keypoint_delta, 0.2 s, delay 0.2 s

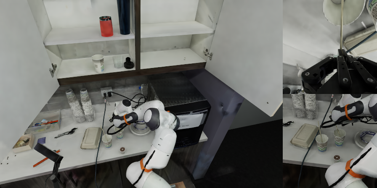R -263 1048 986, -45 85 29, -55 -1 -83, 5. Camera 1235, 0 60 80, 100 0 0

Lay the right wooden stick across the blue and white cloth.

R427456558568531455571532464
